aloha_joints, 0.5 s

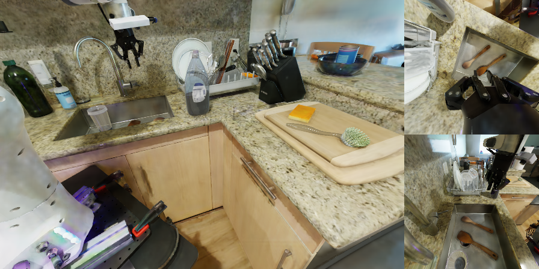R joints 15 2 15 -116 1 124 -47, 506 299 388, 7 7 -99, -97 25 -6, 36. Camera 53 -431 516, 65 53 -55, 59 -80 -7
[0.269, 0.036, 0.260, -2.017, 0.019, 2.157, -0.820, 0.40]

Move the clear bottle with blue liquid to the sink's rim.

[0.191, 0.078, 0.212, -1.838, 0.005, 1.944, -1.387, 0.40]
